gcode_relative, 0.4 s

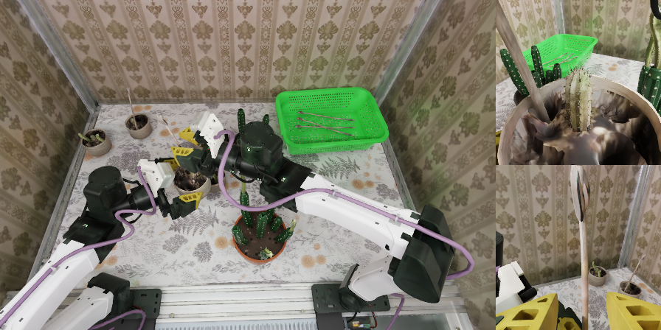R 263 111 371, 37 93 -3, 93 -36 6, 32. L 237 107 254, 47 -87 -17, -88 -48 -1, 83. Camera -91 -12 840, 54 -3 -84, -3 -100 2

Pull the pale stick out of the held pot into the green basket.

T1 G91 G1 X0.0 Y3.1 Z-1.3 A0.0 B0.2 C0.3 S20.2
T2 G91 G1 X0.0 Y0.0 Z0.0 A0.0 B0.0 C0.0 S72.1
